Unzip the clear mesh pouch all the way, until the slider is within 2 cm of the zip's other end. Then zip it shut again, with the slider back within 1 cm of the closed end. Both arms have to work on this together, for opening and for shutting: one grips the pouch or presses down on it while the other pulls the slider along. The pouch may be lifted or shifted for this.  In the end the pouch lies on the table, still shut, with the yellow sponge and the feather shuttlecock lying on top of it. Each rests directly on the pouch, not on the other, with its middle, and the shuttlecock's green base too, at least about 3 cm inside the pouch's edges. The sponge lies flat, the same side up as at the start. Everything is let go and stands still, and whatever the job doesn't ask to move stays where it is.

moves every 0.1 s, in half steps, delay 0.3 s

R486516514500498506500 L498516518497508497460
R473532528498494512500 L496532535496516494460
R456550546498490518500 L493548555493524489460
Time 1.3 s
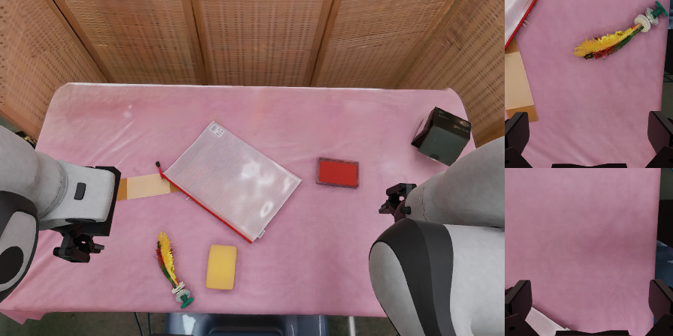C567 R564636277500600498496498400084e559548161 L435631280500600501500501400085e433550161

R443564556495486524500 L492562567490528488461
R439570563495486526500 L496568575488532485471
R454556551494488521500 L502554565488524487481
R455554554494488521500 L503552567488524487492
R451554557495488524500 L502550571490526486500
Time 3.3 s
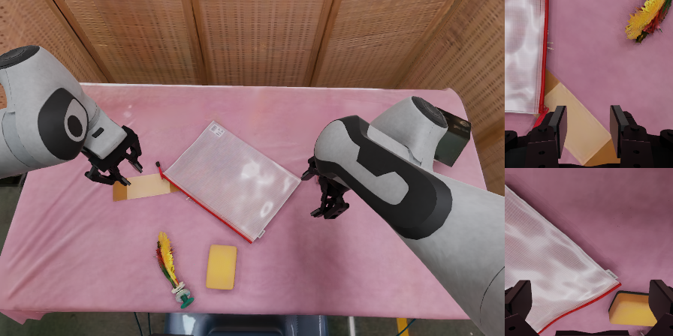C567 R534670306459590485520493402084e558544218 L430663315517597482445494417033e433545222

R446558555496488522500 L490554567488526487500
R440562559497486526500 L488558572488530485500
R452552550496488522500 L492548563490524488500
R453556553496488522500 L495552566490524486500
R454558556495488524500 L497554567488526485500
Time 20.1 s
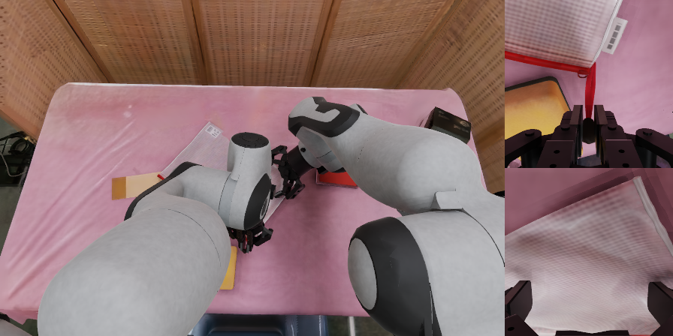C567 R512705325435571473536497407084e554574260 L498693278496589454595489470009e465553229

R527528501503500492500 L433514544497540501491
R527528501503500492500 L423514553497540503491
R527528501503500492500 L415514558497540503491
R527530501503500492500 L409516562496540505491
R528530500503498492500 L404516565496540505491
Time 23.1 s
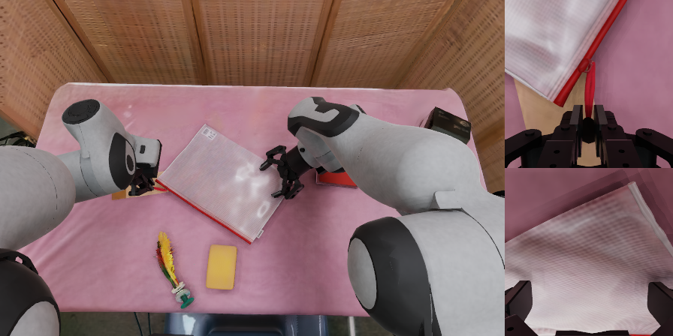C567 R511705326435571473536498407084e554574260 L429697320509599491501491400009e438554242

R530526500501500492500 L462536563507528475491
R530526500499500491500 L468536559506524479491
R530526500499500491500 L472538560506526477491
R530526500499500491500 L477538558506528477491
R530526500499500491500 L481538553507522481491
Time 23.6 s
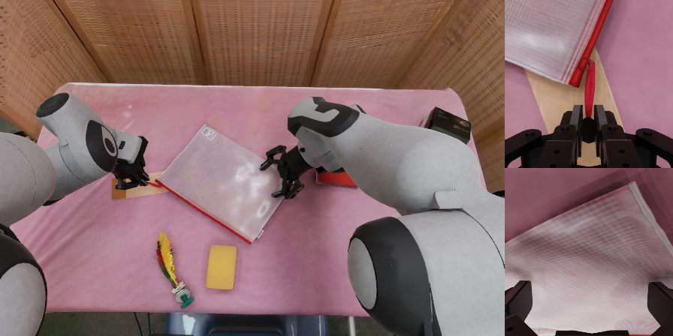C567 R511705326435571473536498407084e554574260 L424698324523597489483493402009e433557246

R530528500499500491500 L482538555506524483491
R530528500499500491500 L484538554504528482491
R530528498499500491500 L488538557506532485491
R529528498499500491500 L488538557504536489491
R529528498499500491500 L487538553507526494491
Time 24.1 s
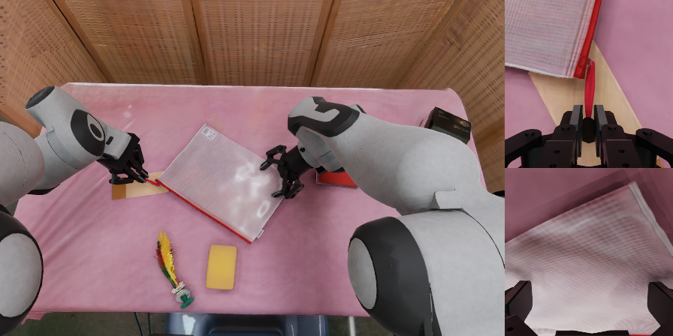C567 R511705326435571473536498407084e554574260 L423699326533593483468495406009e428561251

R527528497499500491500 L485536546507518498491
R527528495499500491500 L485534541506510500491
R525528494499500491500 L483532534506506500491
R525526494499500491500 L483532534506504500491
R525526494499500491500 L483532534506504502491
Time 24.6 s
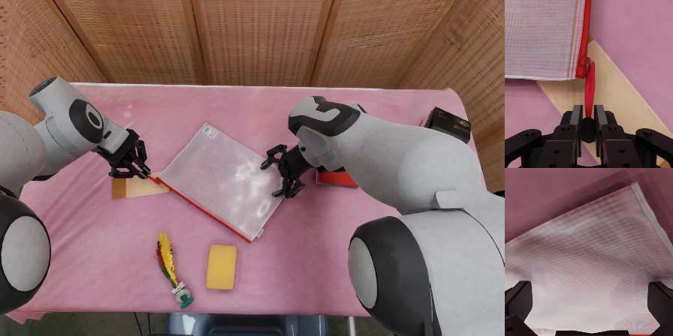C567 R512705326435571474536498407084e554574260 L424700329536590478454497411009e426565255

R526526493499500491500 L485532531
R524526492499500491500 L487528523
R523524489498500493500 L488522515
R523524489498498493500 L488514509
R523522489496498492500 L489508507
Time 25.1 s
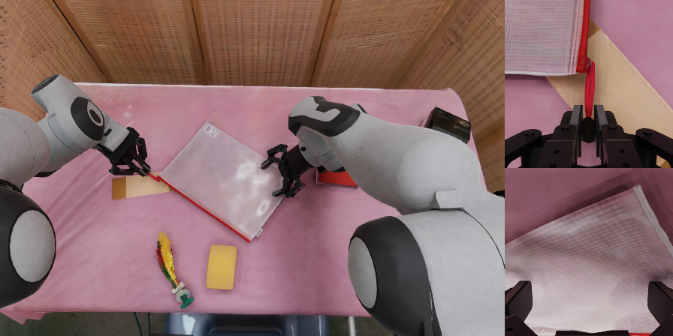C567 R512706327435572474536499407084e554574260 L423702332536591478451498413009e426567257

R523522489496498492500 L490506505
R524522487496498492500 L490504503
R524522487496498492500 L490504503
R524522487496498492500 L490504503
R524522487496498492500 L491504501
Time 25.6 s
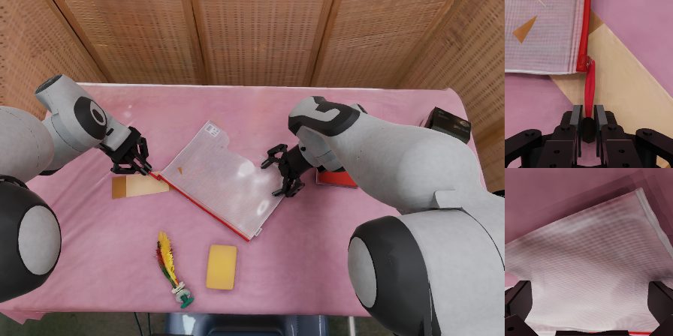C567 R512706327435572475535499406084e554574261 L423703333536591478451498413009e425569259

R524522487496498492500 L491504501
R524522487496498492500 L491504501
R524522487496498492500 L491504501
R524522487496498492500 L491504501
R524522487496498492500 L491504501
R524522487496498492500 L491504501
R524516487496498492500 L491504501502498501540
R524508487496498492500 L491502501502498501540
R524500487496498492500 L492502499502498501538
R524494487496498492500 L503498492498500499529
R524484487496498492500 L514472490498500499520
R524474487496498492500 L518446492499502497510
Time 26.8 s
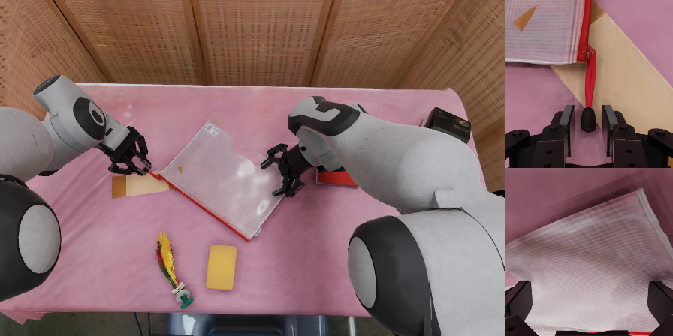C567 R512706327435572475535499406084e554574260 L421704335535592480452499412026e425569259

R519442477502490490500 L521402484499496502500
R514410469507482486500 L522364476500492506500
R505402453511474483500 L525352462498486510500
R493402438513470481500 L526358446497484514500
R488412423513468481500 L527372431496482516500
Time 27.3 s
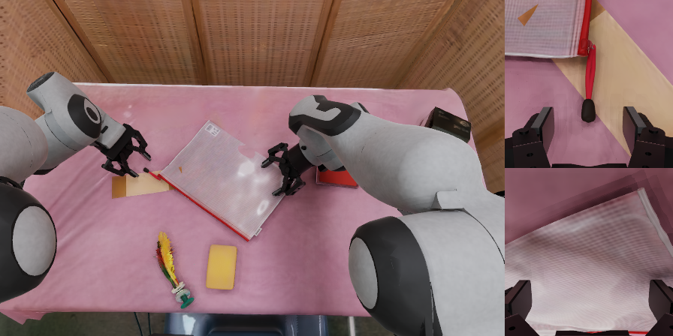C567 R513705328436573475537500407084e554573259 L420700336535592482452501412050e425567257

R494434430510476484500 L525412432496486511500
R496448424510476484500 L524420428496486511500
R497456420512474485500 L523422425495486513500
R495460415514470484500 L524414424496484516500
R497462427511476487500 L523428432498486512500
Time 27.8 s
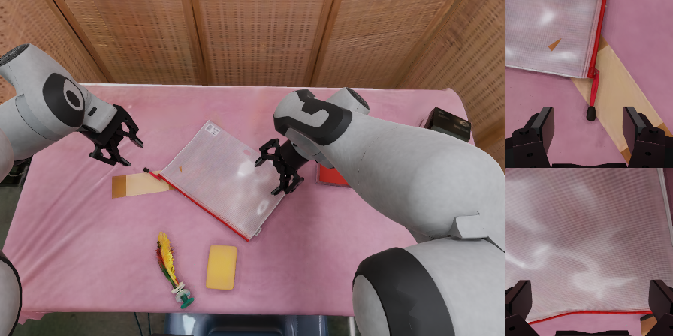C567 R509693324445579473550505414084e551564252 L422678335531594487460501408050e428555243

R494462423512476485500 L526424429498486512500
R493464421514474486500 L525420426497484514500
R491466414516470485500 L526414422499482515500
R498468425511476487500 L524430430498486512500
R496470424512474485500 L525428426498486512500
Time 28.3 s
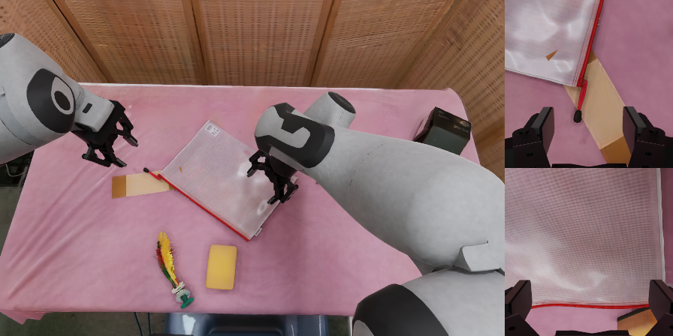C567 R505691316454584472562508422084e549559245 L424665329525596490467499406050e431548231

R498472423514472486500 L524426424498484512500
R496472418516470485500 L525420420497482514500
R499472427513476488500 L524436430498486512500
R499472427514476486500 L526432429498486512500
R500472425516474487500 L527430427499486515500
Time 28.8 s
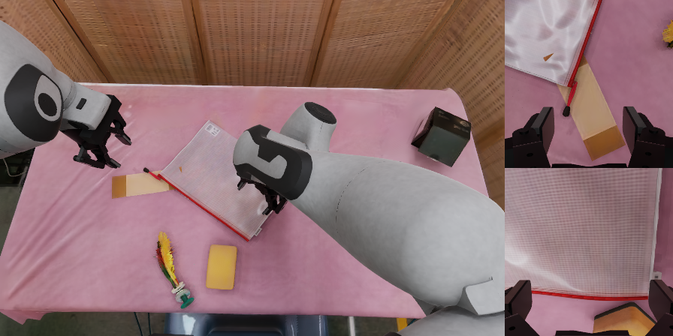C567 R501691307463589473573510432084e547555239 L427651323520598494476499403050e432543217

R497474420516470485500 L528424423499484515500
R502474430513476488500 L525440431498486512500
R501474428514476486500 L524438430500486513500
R501474428516476487500 L522436427499484515500
R498476423516472485500 L523428425498482516500
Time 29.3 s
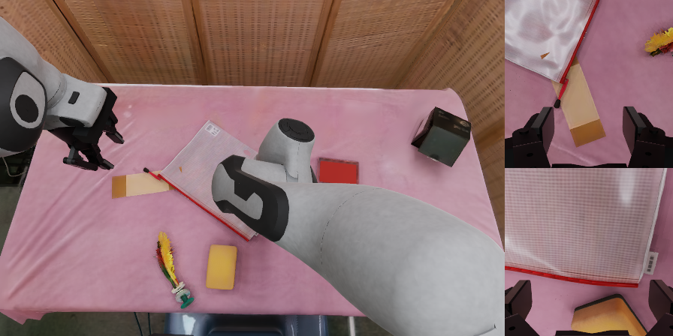C567 R496690298472593476583511445084e545552232 L429637317514599497484499401050e433541204

R503476433514480486500 L520444433499486515500
R501476432514480486500 L518440432499486515500
R502476430514480484500 L517438432499484515500
R500476425517476483500 L516430427498480516500
R504476437514484486500 L514444439499484515500
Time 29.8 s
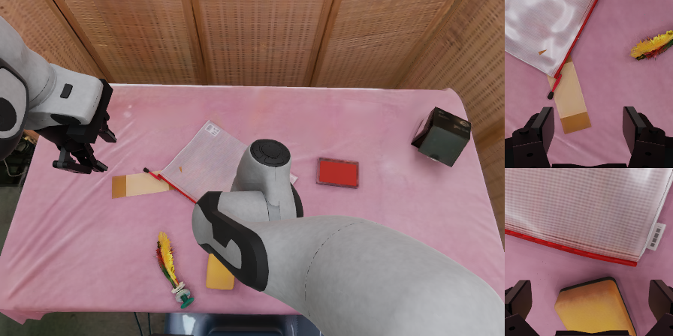C567 R491690290480596481591511460084e543549226 L433624311508600500491500400050e434541192

R500476430516480485500 L507464451498488512500
R502476430516480485500 L502486465497492509500
R502478430519478483500 L498502471495494507500
R508478443514486486500 L496508475495496507500
R512478449513488488500 L498508476495496507500
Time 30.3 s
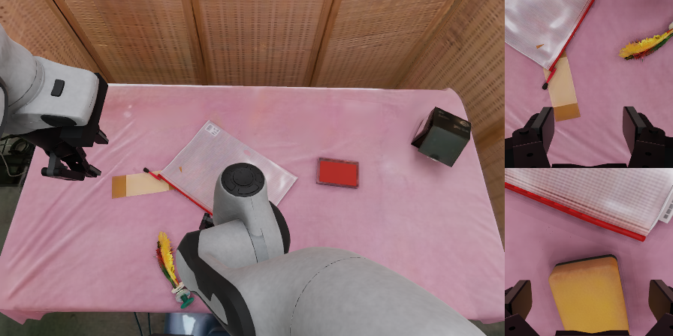C567 R487689281488598487596508475084e542547221 L435613305503600502498502400050e435542183

R516478457512490490500 L498508476495496507500
R517480459512492490500 L499508478496496505500
R516480461512494490500 L501506481
R518482462510494489500 L501502485
R518482464510494491500 L499500491
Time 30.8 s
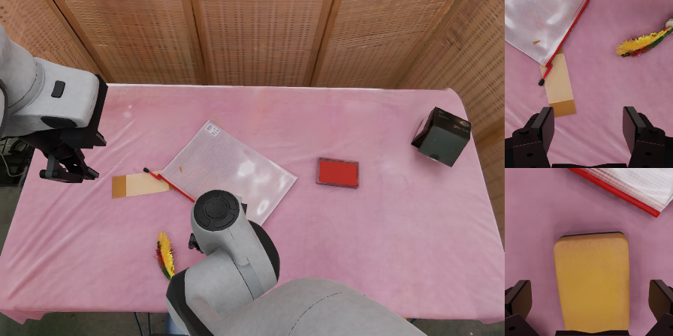C567 R483689274494600493599505488084e542546216 L435613303501600501499501400050e435542182

R519482466510496491500 L499498496
R520482469510496491500
R522482474509498493500
R525482479507500492500
R528482482507502494500
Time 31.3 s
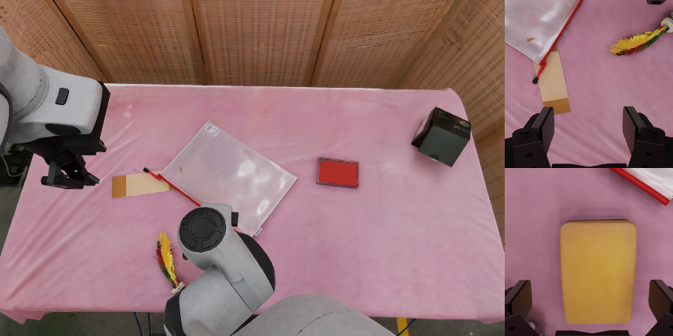C567 R481689270497600496600503494084e542545214 L435613301500600500500500400050e435543181

R529482485507504494500
R529482485507504494500
R529482485507504494500
R524482487504504495500
R517482494
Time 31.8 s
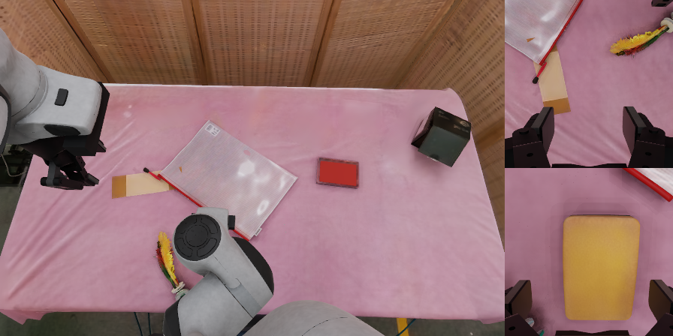C567 R480689268498600497600502496084e542545213 L435613301500600500500500400050e435543180

R509486499
R506492502
hold
hold
R497506501
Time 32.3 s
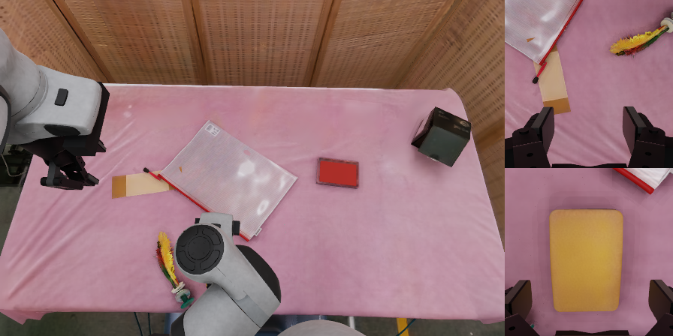C567 R484686266500600500600500495084e545544209 L435613301500600500500500400050e435543180

R497504501
R495504502
R495504502
R495504502
R495504502
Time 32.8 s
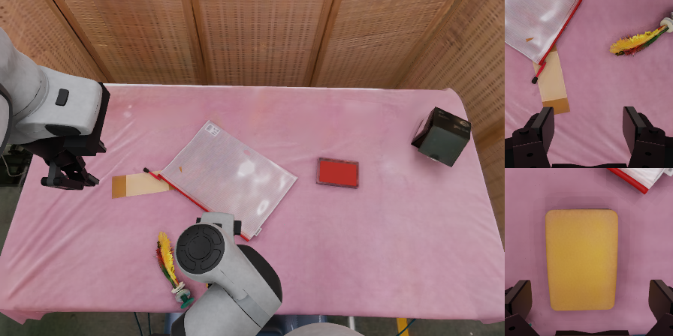C567 R484686266500600500600500495084e545543209 L435614301500600500500500400050e435543181

R495504502
R495504502
R495502502
R497502503
hold
R495528502
R491552501
R489566502
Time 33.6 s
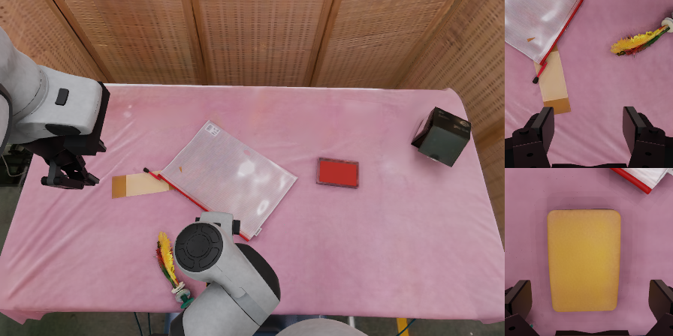C567 R484686267500600499600500495084e544544210 L435613301500600500500500400050e435543181

R489572502
R490566505
R492554505
R492542505
R492528505
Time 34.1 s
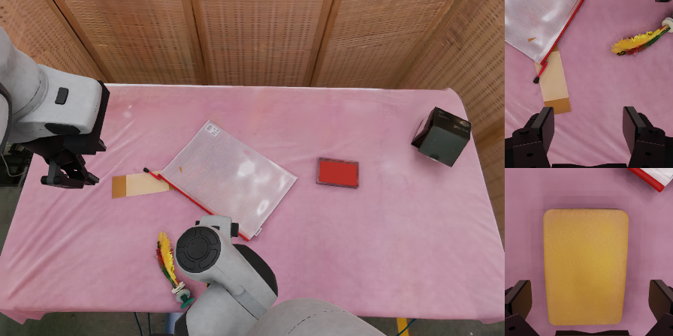C567 R483695266501600499600498496084e540546216 L435613301500600500500500400050e435543181

R492520504
R492518504503504503500
R492518504503504503500
R494518504
R494520504
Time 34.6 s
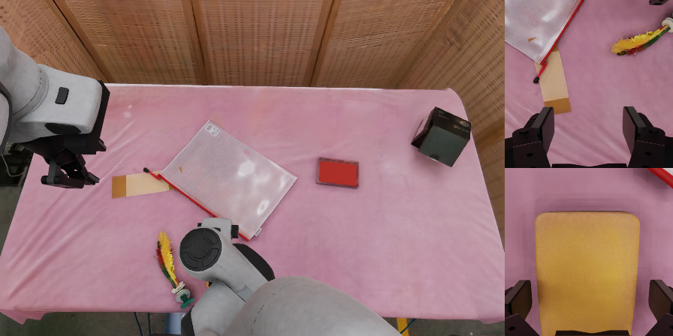C567 R483702266502600498600498496084e536550223 L435613301500600500500500400050e435543181

R495514502
R495510502
R495504502
R494500504
R494500504
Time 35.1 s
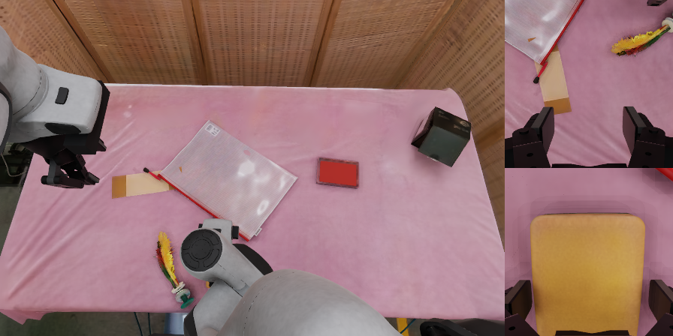C567 R483705266502600498600498495084e534551225 L435613301500600500500500400050e435543181

R495498502
R496500501
hold
hold
hold
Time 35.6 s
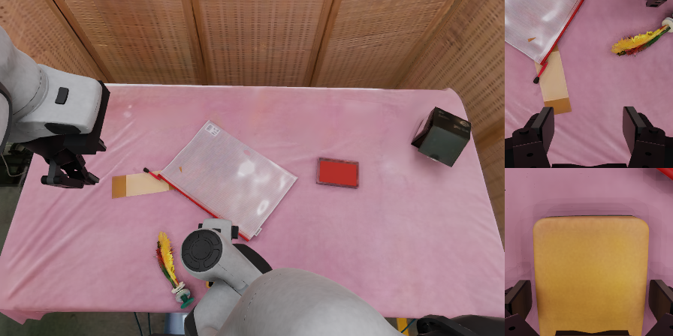C567 R482705267501600499600499494084e534551225 L435613301500600500500500400050e435543181

hold
R503500499
R503500497
hold
hold
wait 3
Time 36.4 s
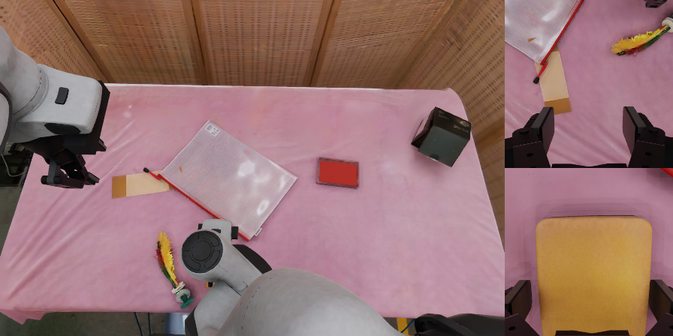C567 R482705267500600499600500494084e534551226 L435613301500600500500500400050e435543181

hold
R500498500502500501460
R500498500502500501460
R502498501500500500460
R502498501500500500460
R502496501500500500460
R502496501500500500460
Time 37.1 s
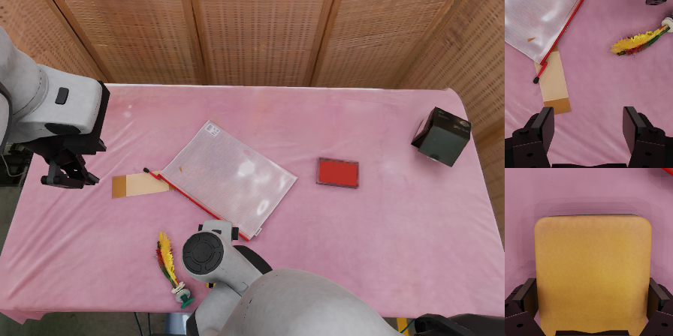C567 R482706267500600500600500494068e534551226 L435613301500600500500500400050e435543181

R502496501500500500460
R502498501500500500460
hold
hold
hold
